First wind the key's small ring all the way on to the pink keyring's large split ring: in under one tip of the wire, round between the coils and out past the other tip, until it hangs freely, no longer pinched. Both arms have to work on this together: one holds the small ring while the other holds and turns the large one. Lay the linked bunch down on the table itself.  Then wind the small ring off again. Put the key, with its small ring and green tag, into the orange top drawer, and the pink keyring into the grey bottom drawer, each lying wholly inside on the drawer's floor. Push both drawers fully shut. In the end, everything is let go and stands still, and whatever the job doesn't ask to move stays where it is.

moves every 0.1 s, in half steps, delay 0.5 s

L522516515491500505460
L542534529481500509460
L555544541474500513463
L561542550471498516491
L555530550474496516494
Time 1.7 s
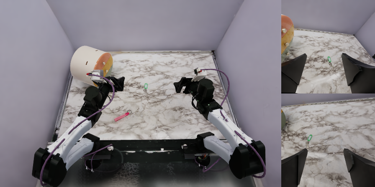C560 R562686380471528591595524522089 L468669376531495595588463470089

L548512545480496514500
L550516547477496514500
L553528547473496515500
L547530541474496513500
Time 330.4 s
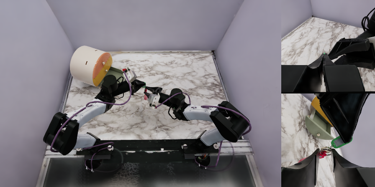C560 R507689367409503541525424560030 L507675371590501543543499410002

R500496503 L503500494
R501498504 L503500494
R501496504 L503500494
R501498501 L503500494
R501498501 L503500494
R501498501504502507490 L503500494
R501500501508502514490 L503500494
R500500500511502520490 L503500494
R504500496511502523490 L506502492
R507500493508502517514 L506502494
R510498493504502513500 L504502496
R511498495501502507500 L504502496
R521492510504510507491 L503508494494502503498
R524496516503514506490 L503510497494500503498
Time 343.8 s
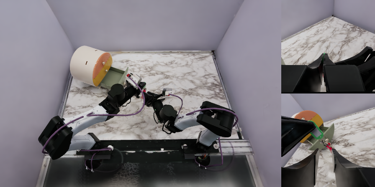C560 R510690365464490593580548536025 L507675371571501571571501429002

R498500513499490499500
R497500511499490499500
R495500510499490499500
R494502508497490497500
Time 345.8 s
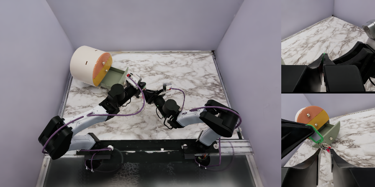C560 R509690369450492587574548547023 L508675371571501571571501429002

R496496501501502501500
R493498501501504501500
R493498504501506501500
R494500506501508501500
R496504504500508500500
R496508501
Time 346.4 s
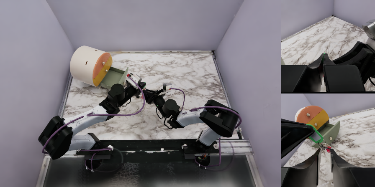C560 R509690369450492587574548547023 L508675371571501571571501429002

R497508500500504497516
R497510500500504497516
R497510500500506497512
R497508497
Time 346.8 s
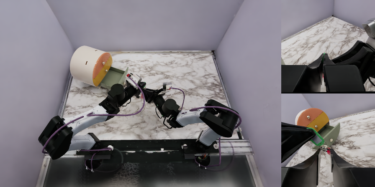C560 R509689370453491588574549546023 L508675371571501571571501429002

R499504501501508499500
R500498506503512500500
R498496510503514500500
R498496510501514499500
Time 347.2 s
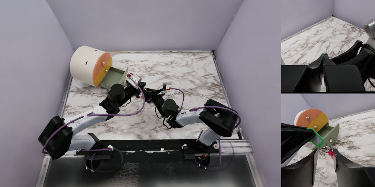C560 R509689370454491588575549544038 L508675371571501571571501429002

R503496509501510499500
R506498506501508499500
R503502503
R501504501
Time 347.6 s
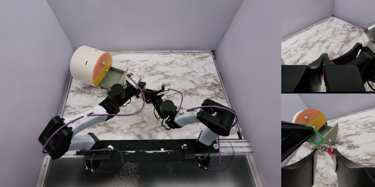C560 R508690370458491590577549541038 L508675371571501571571501429002

hold
hold
hold
hold
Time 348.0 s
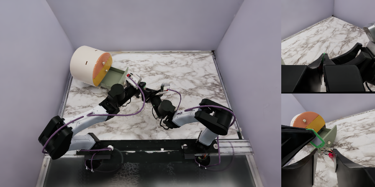C560 R508689371462490592579549538038 L508675371571501571571501429002

hold
R499502499500502500495
R501504499500506500495
R501502499500506500491
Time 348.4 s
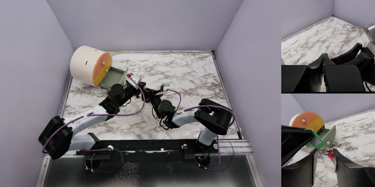C560 R508689371463490592579548537038 L508675371571501571571501429002

R504500502500506500495
R504498502
R503496503
R501496501
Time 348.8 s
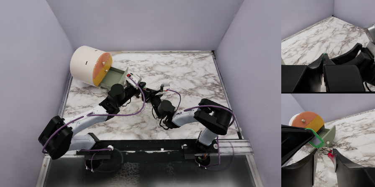C560 R508690371463490592580548537034 L508675371571501571571501429002

hold
R501498501499500501492
R500498500499500501492
R500498500500500500492
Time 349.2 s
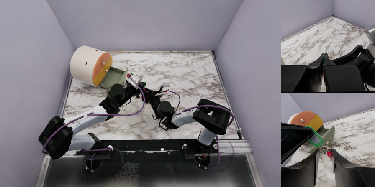C560 R508690371465491593581547535031 L508675371571501571571501429002

hold
hold
hold
hold
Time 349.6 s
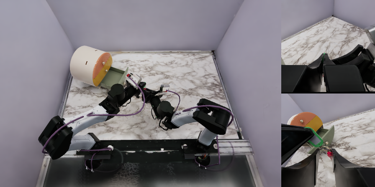C560 R508690371465491593581548535030 L508675371571501571571501429002

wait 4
R502498496502488493490 L500500500500506500498
R503496494503476486490 L500500500500512500498
R505494490509468475490 L500500500500518500498
R507498485514462468490 L500500500500522500498
R506506480518458461490 L500502500499524501498
R502506476521454458490 L503504497497524503498
R498508477521458461490 L504502496499526501498
R493510479519462465490 L506498494499526501498
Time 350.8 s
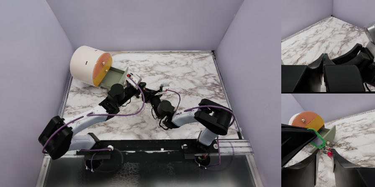C560 R508688371460490591580545540030 L508674371573500568568501427002

R492508480519468471490 L504496496499526501498
R493506481519470474490 L504494496500526500498
R495502483522472477490 L509488495501528499498
R496498484523472478490 L509482495501528499498
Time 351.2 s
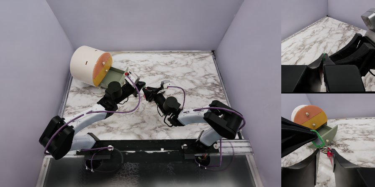C560 R510687371444492583578528556030 L507675371579500561561500421002

R496496484525472479490 L510480496501522499498
R496496484525472479490 L509478495503516497498
R498496483525476479490 L507478496503510497498
R498498486525482479490 L504480499503508497498
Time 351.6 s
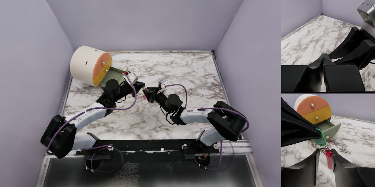C560 R509688370434495575574514566030 L506677371584502554554499416002

R499496487526486481490 L504480502503506497498
R500496489526486481490 L501482504
R502498490520490486490 L500486506
R503498492513492490490 L497492506
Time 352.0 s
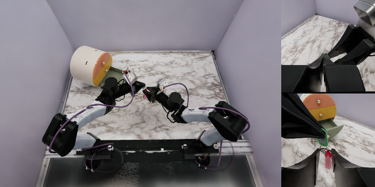C560 R509688369426495567567500575030 L507677370588502548548499412002

R503500494509494495490 L498498504
R504500496506496497490
R504502496
R506502497
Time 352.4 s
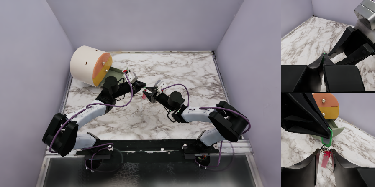C560 R508688368422495562562487577030 L508675370590501545545500410002

R506502497
R504502496
R504502496
R502500496
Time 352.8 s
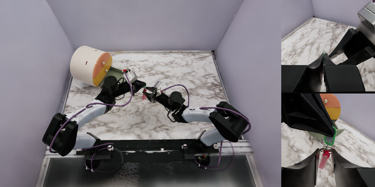C560 R508688368421495561560484578030 L508675370590500545545500410002

R500496497
hold
hold
hold
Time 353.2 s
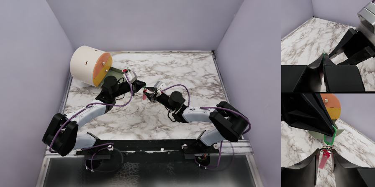C560 R508688368420495560560483578030 L508675370590500544544499410002

hold
hold
R499500496512500492490
R497500494523498484490
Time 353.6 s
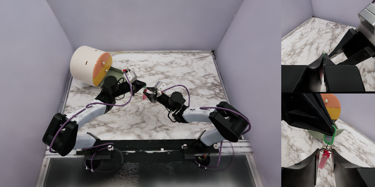C560 R508688368420494560560483578030 L508675370590500544544499410002

R495500491532498475490
R493500493539498471490
R490500490540498470490
R492502488543498470490
R492504488543498470490
R489504486545496469490 L497500503
R486506485545496469490 L496500504
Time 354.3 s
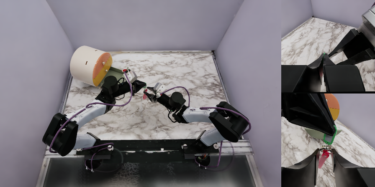C560 R509688368420494559558469575030 L508675370590500544544499410002

R483506485545494469490 L496500507
R482508484545494471490 L496500507
R481508483545492471490 L496500507
R479510481545492471490 L496500507
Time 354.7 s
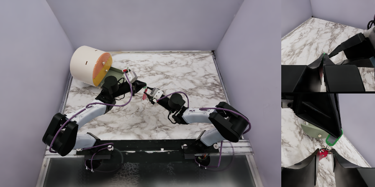C560 R509688367419494558552447567030 L508675369590500543543499410002

R478510480545492471490 L496498507
R478508480533490480490 L497498506
R479508481520490486490 L497498506
R479508481512490492490 L497496506
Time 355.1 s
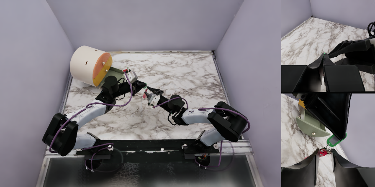C560 R509688367418494557543427554030 L508675369590501543543498410002

R478510480503490494490 L497496506
R478514480502488496490 L497496503
R478514480499488496490 L497496503
R479512481499490499490 L497496503
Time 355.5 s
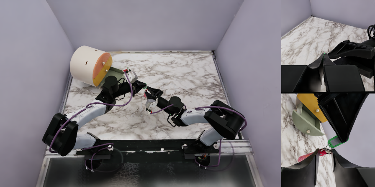C560 R509688367418493556535415540030 L508675369590501543543498410002

R481512483497490497490 L497496503
R481512483497490497490 L500494503
R483508483497490497490 L500492503
R485508484497490497490 L500490503
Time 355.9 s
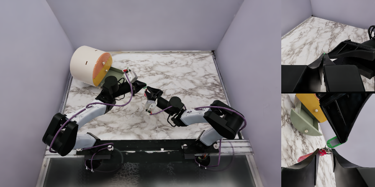C560 R509687367418492556534413537030 L508675369590501544544498410002

R485508484497488497490 L500490503
R485508484497488497490 L500490503
R485508484497488497490 L500490503
R485508484497488497490 L500490503
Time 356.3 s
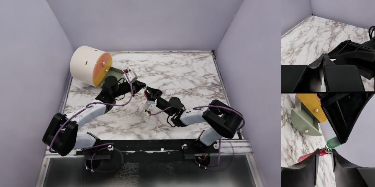C560 R508688367418492556533413537030 L508676369590502544544498410002

R485506484499490499490 L500492503
R485506484499490499490 L500490503
R485506484499490499490 L500492503
R486506485499490499490 L500490503
R486506485499490499490 L500492503
R486506485499490499490 L500490503
R486506485499490499490 L500490503
R486506485499490499490 L500492503
R486506485499490499490 L500492503
R486506485499490499490 L500490503
R488508490483484502490 L500492503504506499498
R492508494470480506490 L500490503504512499498
R493508496457474513490 L500490500504518499498
R497500497451472519490 L501486501506520497498
R500494500450474523490 L503478500507522496498
R503494500451476524490 L503476500507524496498
R503500497460482519490 L503476497509520495498
R504504496469488513490 L502476496510514496498
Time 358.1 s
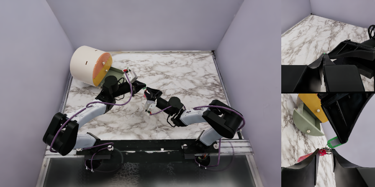C560 R508690366416496553533417545030 L508678369591504541541496409002

R503506494480492508490 L502476496510510496498
R506508494486494505490 L501476499510506496498
R507508496487496504490 L501476499509506497498
R507510496489496503490 L503476500509504497498
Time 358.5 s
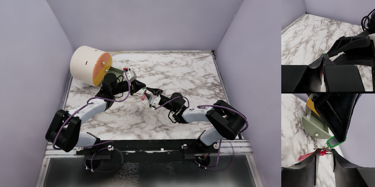C560 R508690367411496546535430562030 L508678370594504533533496406002

R509510497489496503490 L501476501509504497498
R509514497490496501490 L501480501507502496498
R507516496489496500490 L501486501506502497498
R507520496487496498490 L501490501
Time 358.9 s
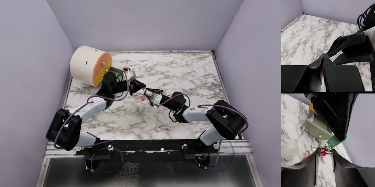C560 R508690366411496544536434566030 L508678369595504531531496405002

R507524496486496497490 L501492501
R506522494487496498490 L501492501
R506522497489498497490 L500494503
R506520497490500495490 L498494504
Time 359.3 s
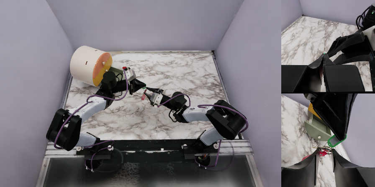C560 R508688366411494545537434565030 L508676369595502530530497405002

R504518499493500496490 L500494506
R504520499493502496490 L500494506
R504518499493502496490 L500494506
R504518499493502496490 L500494506
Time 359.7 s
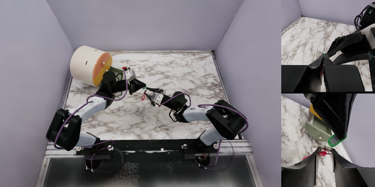C560 R509689366410494543536436567030 L508676369596502528528497404002

R504518499494502494490 L500494506
R506518500494502494490 L500494506
R504520499494502494490 L500494506
R504518499494502494490 L500494506
R504518499494502494490 L500494506
R507516499483500494490 L500494506
R508512500473500495490 L500494506
R510508502459502503490 L500494506
R507506507450504509490 L497494508
R505510509443504515490 L495498510501494499498
R505510511440506518490 L495502510500494500498
